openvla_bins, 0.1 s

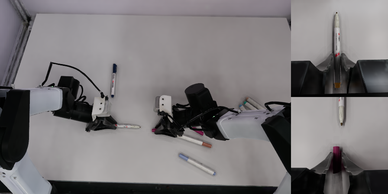R 42 105 802, -88 20 44, 6 -86 51, 12. L -108 90 811, 90 26 36, -7 88 -47, 9. Camera 780, 0 -46 -89

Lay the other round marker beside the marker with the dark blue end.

127 128 128 128 128 129 0 128 128 128 128 128 128 0
